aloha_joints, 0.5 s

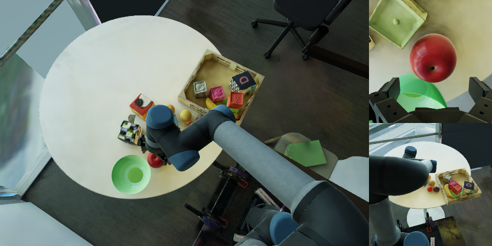R joints -203 -79 115 -119 -73 66, 507 10 102, -1 31 -95, -100 0 1, 85. Camera 351 57 983, 14 -24 -96, -86 -51 1
[-3.538, -1.385, 2.015, -2.070, -1.280, 1.153, 1.00]

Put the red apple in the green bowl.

[-3.538, -1.329, 2.056, -2.170, -1.281, 1.154, 1.00]
